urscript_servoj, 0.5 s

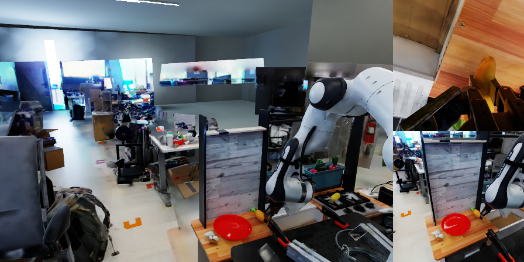R joints -15 61 11 -118 1 193 -36, 561 -8 7, 27 12 -95, -40 92 0, 19. Camera -240 619 691, 92 -30 -24, -31 -95 0
servoj([-0.2612, 1.0584, 0.1893, -2.0607, 0.0171, 3.3732, -0.6218])
rq_move(200)

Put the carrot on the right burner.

servoj([-0.0149, 0.8396, -0.0173, -2.2187, 0.4722, 3.2127, -0.1986])
rq_move(255)
